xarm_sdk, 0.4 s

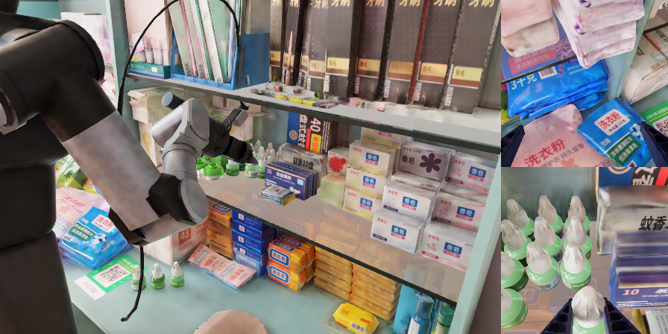R 525 -149 352, 86 -2 -50, -3 -100 0, 26. L 242 414 381, 75 -31 -59, -38 -92 0, 103. Camera -227 -765 749, 71 59 -39, 64 -77 1
right.set_servo_cartesian([525.1, -149.2, 351.8, -179.7, -59.8, -1.7])
right.set_gripper_position(215)
left.set_servo_cartesian([242.4, 413.8, 381.2, 180.0, -54.0, -22.5])
left.set_gripper_position(850)

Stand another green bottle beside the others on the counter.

right.set_servo_cartesian([448.8, -152.4, 352.6, -179.3, -60.2, 6.5])
right.set_gripper_position(128)
